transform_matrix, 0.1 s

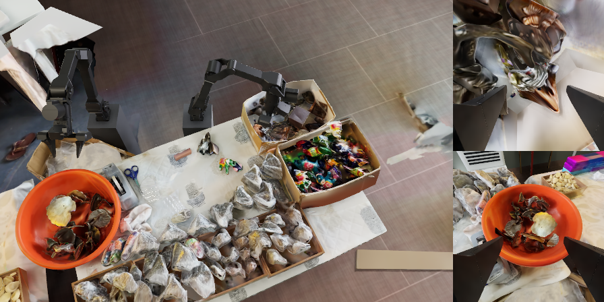R 354 -237 278, 77 -3 -64, -2 -100 1, 85. L 91 559 102, 15 -4 -99, 93 -32 15, 82. Camera 1001 381 1558, -46 0 -89, 0 100 -1
right matrix: 0.640 -0.021 0.768 0.354 -0.003 -1.000 -0.025 -0.237 0.768 0.014 -0.640 0.278; gripper: 0.085
left matrix: 0.324 0.935 0.146 0.091 0.946 -0.322 -0.044 0.559 0.006 0.152 -0.988 0.102; gripper: 0.082

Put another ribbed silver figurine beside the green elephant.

right matrix: 0.640 -0.021 0.768 0.354 -0.002 -1.000 -0.026 -0.237 0.768 0.015 -0.640 0.278
left matrix: 0.322 0.935 0.146 0.090 0.947 -0.319 -0.041 0.559 0.008 0.152 -0.988 0.096
